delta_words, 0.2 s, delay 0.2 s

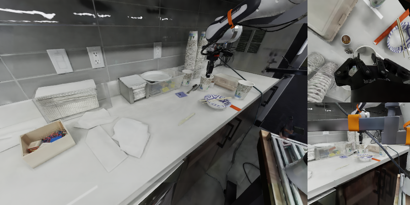R 396 287 806, 1 100 -3, -31 -2 -95, 51. Camera 402, 0 54 84, 100 -1 0

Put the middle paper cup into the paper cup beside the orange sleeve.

R left 1 down 8 away 8 tipaway 1 tipleft 1 close 1
